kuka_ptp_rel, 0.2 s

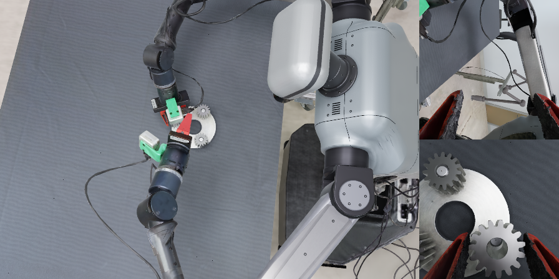R joints 21 158 -88 2 -62 -48, 411 -23 65, -20 46 -87, 92 38 -1, 42. L joints -45 123 -57 -54 40 -29, 345 99 368, -14 -92 -37, -9 -36 93, 57. Camera 263 444 1408, 3 -29 -96, -99 -11 0

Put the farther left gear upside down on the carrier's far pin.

R: PTP_REL {A1 -0.17, A2 0.13, A3 -0.20, A4 -0.16, A5 0.08, A6 -0.08}
R: GRIP(27.6)
L: GRIP(57.5)
